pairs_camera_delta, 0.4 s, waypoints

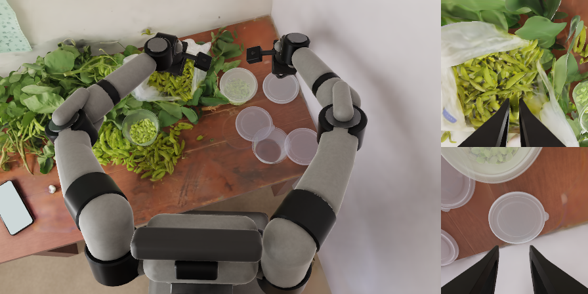R 182 -232 1184, 0 28 96, 3 -96 28, 33. L -134 -229 1175, -1 30 95, -22 93 -29, 10. Camera 1186, 1 -29 -96

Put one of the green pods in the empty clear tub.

R: position x=+0 y=+0 z=+0 grip=+1 | L: position x=+124 y=+87 z=-42 rotation rx=-0.1 ry=+0.9 rz=+4.2 grip=-2
